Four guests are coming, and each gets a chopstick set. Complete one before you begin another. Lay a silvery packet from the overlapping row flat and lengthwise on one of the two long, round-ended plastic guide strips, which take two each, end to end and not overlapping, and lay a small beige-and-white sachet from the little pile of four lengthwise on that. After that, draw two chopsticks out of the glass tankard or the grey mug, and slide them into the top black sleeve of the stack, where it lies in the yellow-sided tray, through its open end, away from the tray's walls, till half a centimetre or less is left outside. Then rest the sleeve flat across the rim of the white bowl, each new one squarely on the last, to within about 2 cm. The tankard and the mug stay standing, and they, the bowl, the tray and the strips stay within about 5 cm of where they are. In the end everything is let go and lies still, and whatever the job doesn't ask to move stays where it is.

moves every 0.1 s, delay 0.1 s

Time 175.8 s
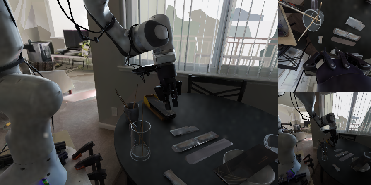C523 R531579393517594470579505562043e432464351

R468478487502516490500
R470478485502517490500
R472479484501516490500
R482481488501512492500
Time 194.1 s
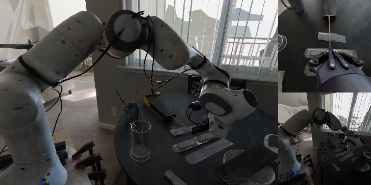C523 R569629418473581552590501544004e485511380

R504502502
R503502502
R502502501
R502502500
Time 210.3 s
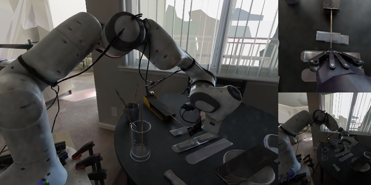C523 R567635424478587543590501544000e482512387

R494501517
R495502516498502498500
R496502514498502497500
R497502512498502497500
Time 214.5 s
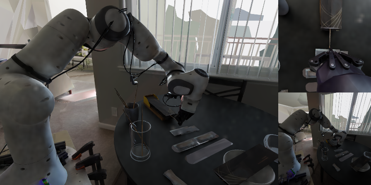C523 R558634445489596526591499541000e468507401

R498501502492500498500
R499502502493500498500
R499502502493500498500
R499503502493500498500
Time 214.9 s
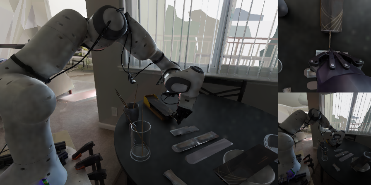C523 R557633447491597522591499540000e466507403

R501503500494500498500
R502504498495500499500
R503504497496500499500
R503505496497500499500
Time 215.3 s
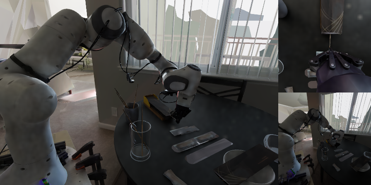C523 R556633448492598519592499540000e464507405

R503505496497500499500
R503505496
R503504498
R502504500
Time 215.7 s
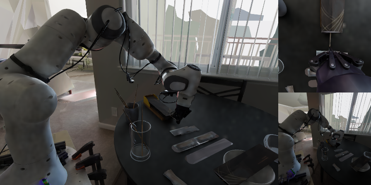C523 R556633447493598518592500540000e464507405

R502503501
R502502502
R502501503
R502500503
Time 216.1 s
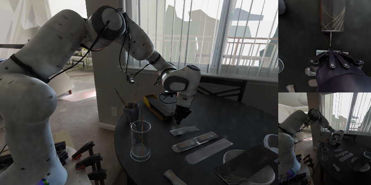C523 R556634447493598516592500540000e464508405

R502500503
R501500502
hold
hold
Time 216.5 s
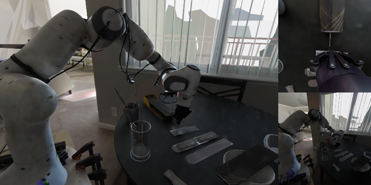C523 R557634447493598516592499540000e464508405

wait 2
R500500501499500500500
R499499503497500499500
R497499508494500498500
R494499512492500497500
R492500515491499496500
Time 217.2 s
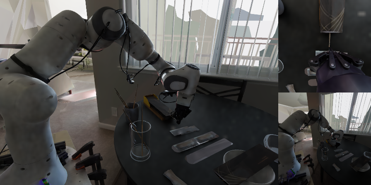C523 R557634448494599514592500540000e464508406

R492500516489499496500
R494500514489499495500
R495499513489498495500
R496499512492498497500
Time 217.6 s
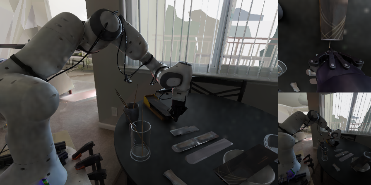C523 R554634454498600505591500541000e460510410

R496499510495499498500
R497498507497499499500
R497498505
R497497505
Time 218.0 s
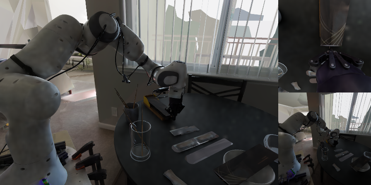C523 R552634458500600501591499542000e457512412

R496497505
R495497505
R495498504
R495498502
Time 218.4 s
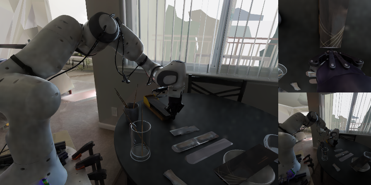C523 R552634460501600502591498542000e457512413

R496498500
R497498498
R497498498
R497497498
R497497498
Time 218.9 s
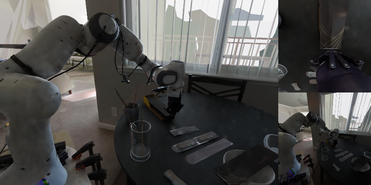C523 R552634461501600501591499542000e456513413

R498498499
hold
hold
hold
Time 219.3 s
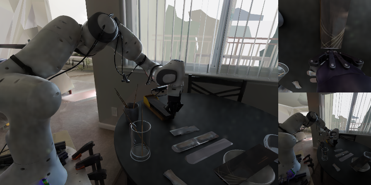C523 R551633461501600500590500543000e456513414

hold
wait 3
R503495495500499500540
R505490488500499501540
R502476477498502499539
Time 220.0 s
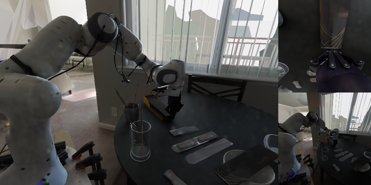C523 R552633460501600499591500542008e455512414

R497462469496503498530
R482447464494505497521
R467437462493507496512
R453432463493509496500
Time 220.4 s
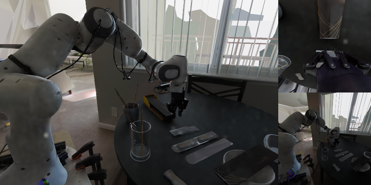C523 R555624452505600493592498539041e453508413

R455451473496506498500
R452454472497506499500
R450454470496507498500
R448448465494508496500
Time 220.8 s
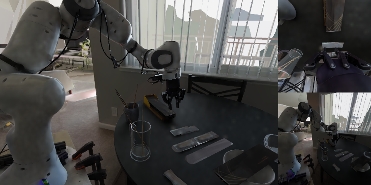C523 R547607445510598485594495533043e440495409

R438444471495509496500
R430446478496508496500
R422453487496508497500
R418461493497508497500
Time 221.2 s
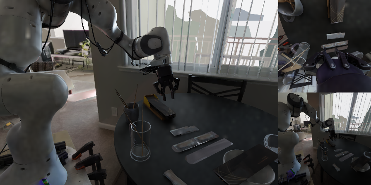C523 R536589437518595475596488524043e425483402

R423474499498507498500
R430484503498505499500
R437491505498504500500
R455498502
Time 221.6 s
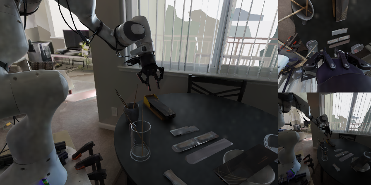C523 R517577438522592468597482517043e412475391

R457499505499503500500
R457500508499503500500
R454499510498503499500
R461501509
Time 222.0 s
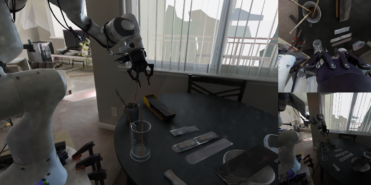C523 R505573440524590464597479513043e405474388

R466502508498502499500
R472504506498502499500
R476504505498502499500
R479503505
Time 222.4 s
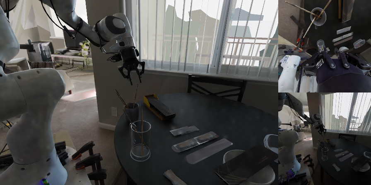C523 R495572444526589462597477510043e400474386

R481503505499501500500
R483502505
R485503505499500502500
R485503505
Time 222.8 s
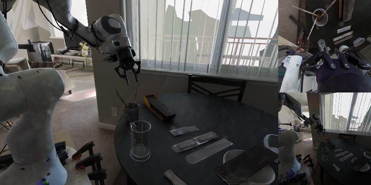C523 R491572445528587460596474509043e397475387

R485504505500500502500
R484505506e493504502
R486506505e493504503
R489506504
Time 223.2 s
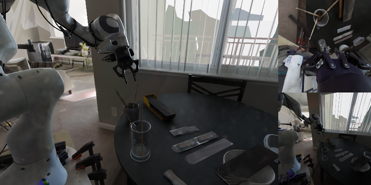C523 R489571446528586458596473509043e396476387

R492506502
R493506501501500503500
R493506501501500504500
R492506501501499504500
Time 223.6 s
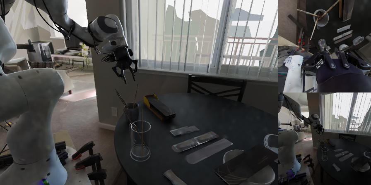C523 R488571446529586458596472508043e394477388

R494505501501499504500
R495504501501498503500
R497504500500499503500
R498503500
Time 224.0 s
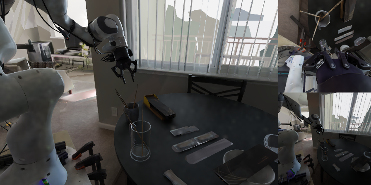C523 R487572447527587459596474508043e394477388

R499503499
R500502500
R500502500
R500502500
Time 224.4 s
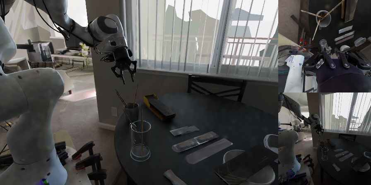C523 R486572447527587458596475509043e394477388

hold
hold
hold
hold
hold
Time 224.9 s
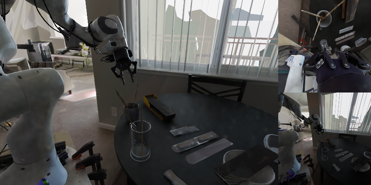C523 R486573447526587458597476509043e394476388

hold
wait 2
R489504508499504497500
R477508516497507496500
R470510520497510495500
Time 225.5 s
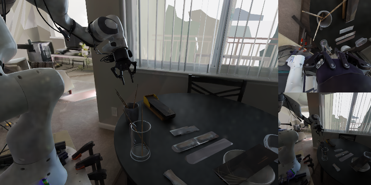C523 R485573447525587458597476508043e394477388

R467512523495512493500e469534531
R468515522494514491500e462544537
R474516520494513490500
R486526512493511490500
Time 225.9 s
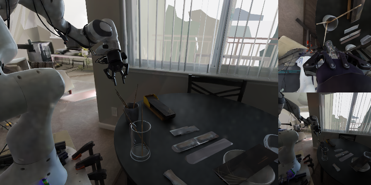C523 R473577453522586454597475498043e390481393

R497533505494509491500e467553537
R504535500495508492500e471553535
R509524498496506493500
R512520497496503494500
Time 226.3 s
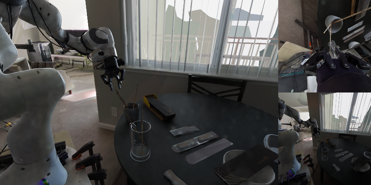C523 R468586455522583449595470491043e383491400

R512517497497501496500e482537519
R512516497499501497500e484534516
R512514497
R513511496499500497500
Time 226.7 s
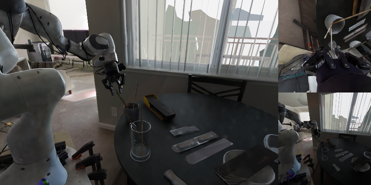C523 R469592454522582447594468489043e379498404

R513509496499499497500
R512508497e487527510
R512509497e487527509
R513509496
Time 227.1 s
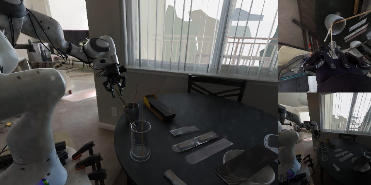C523 R470595454522582447594468489043e378502406

R513506496499499497500
R512502497499499497500
R510500498e491517504
R509499499e492515503
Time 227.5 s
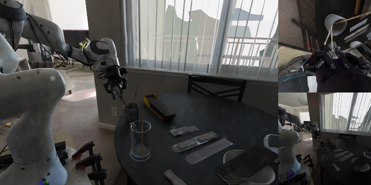C523 R471597453522581446594467490043e376506408

R508498499
R508497499
R506497499
R504498499
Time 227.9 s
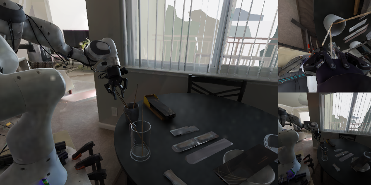C523 R473597453523581446594467490043e375508408

hold
hold
R497499500
R497499500
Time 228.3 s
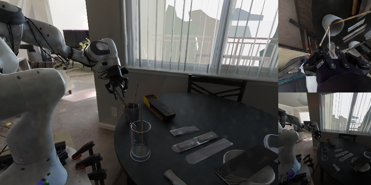C523 R474597453525581446593465491043e374510409

hold
hold
hold
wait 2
R500501500501501500460
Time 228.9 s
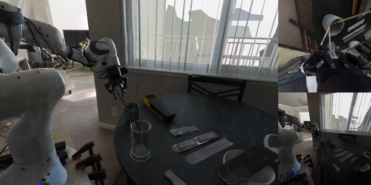C523 R474597453525580446593465491043e374510409

R500501500501501500460
R500501500501501500461
R500501500501501500471
R500501500501500500480e498505501
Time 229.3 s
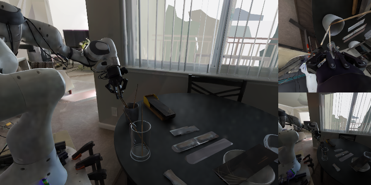C523 R474597453525581446593465491015e374510409

R500501500501500500489e498505501
hold
hold
hold
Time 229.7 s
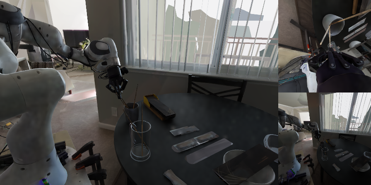C523 R473597453524581447593465489005e374510408

hold
R497487498
R494474495
R488453490
R484437484
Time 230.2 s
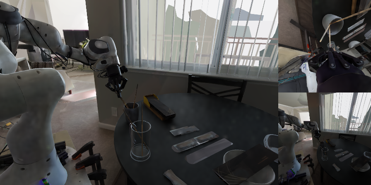C523 R473594453525581448593465490005e372510407

R481426480
R480422477
R491432476503498505496e497463467
R504442476507496510496e507457468
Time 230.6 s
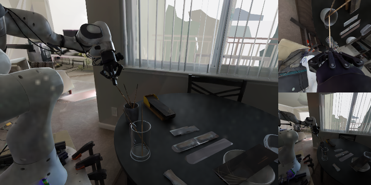C523 R468573449526581448593464490005e367505399

R522460476511493513496
R535474476513492515496
R534487481512493513496
R537494485514492513496
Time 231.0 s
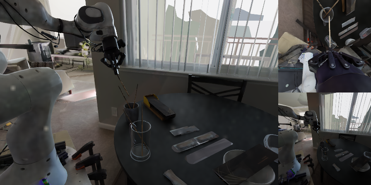C523 R473559443521589459596474493005e368497393

R539497489515491513496
R534498494514492511496
R537499495516491512496
R541499495517490512496
